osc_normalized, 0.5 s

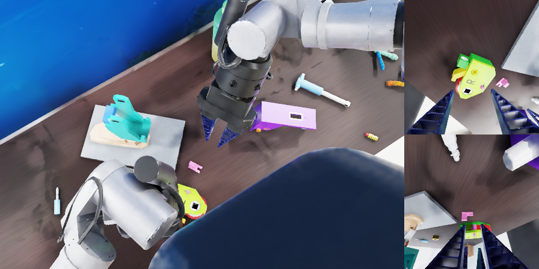R 322 -140 69, -20 40 -89, -87 -49 -2, 28. L 247 0 73, 3 -16 -99, 91 -40 9, 64. Camera 136 6 878, 25 -15 -96, -52 -85 0

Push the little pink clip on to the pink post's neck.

[0.000, 0.000, 0.000, 0.000, 0.000, 0.000, 0.45, 0.000, 0.001, -0.003, -0.001, 0.004, 0.004, -0.23]
